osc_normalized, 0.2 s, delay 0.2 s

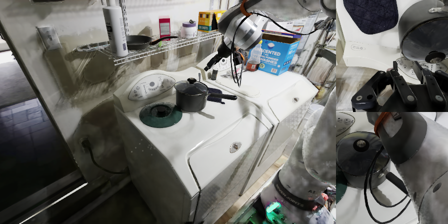R 603 -198 216, 55 18 -81, -30 95 0, 40. Camera 2 512 570, 66 -47 -59, -59 -81 -1

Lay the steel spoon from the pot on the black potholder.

[0.081, 0.026, -0.098, 0.011, -0.011, 0.034, 0.09]
